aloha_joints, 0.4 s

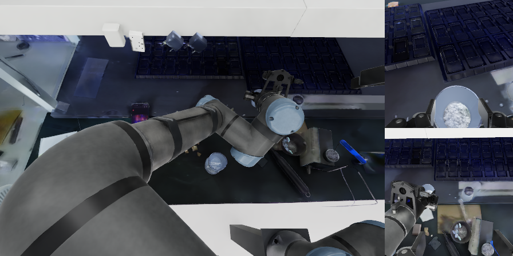R joints -71 -54 -111 -78 82 16, 376 -356 399, 46 1 -89, 2 -100 -1, 88. L joints -132 -122 -99 -7 109 -20, 534 -244 128, 68 -19 -71, -27 -96 -1, 60. Camera 138 19 691, 42 -1 -91, 0 -100 1
[-2.304, -2.130, -1.731, -0.127, 1.897, -0.346, 0.68, -1.238, -0.946, -1.942, -1.365, 1.434, 0.277, 1.00]

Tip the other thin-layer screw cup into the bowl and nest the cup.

[-2.298, -2.041, -1.805, -0.142, 1.894, -0.342, 0.34, -1.238, -0.946, -1.942, -1.365, 1.434, 0.277, 1.00]
